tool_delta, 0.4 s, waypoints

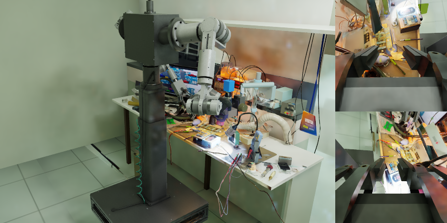R 178 679 1773, -4 71 70, 83 -37 42, 29. L 161 715 2098, 47 80 -36, -75 15 -64, 54. Base. Camera 907, 0 34 94, 100 0 0

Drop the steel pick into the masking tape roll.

R500500500500500500502 L548468504506513465503 B500500500
